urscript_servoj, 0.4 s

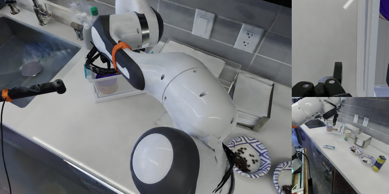R joints -1 59 69 -77 -49 101 98, 520 486 154, -8 3 -100, 54 84 -2, 50. Camera 156 31 851, 40 40 -83, 71 -71 0
servoj([-0.0253, 1.0220, 1.1969, -1.3496, -0.8624, 1.7674, 1.7085])
rq_move(109)

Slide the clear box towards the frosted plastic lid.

servoj([-0.0247, 1.0592, 1.1878, -1.3543, -0.8737, 1.8056, 1.6884])
rq_move(111)
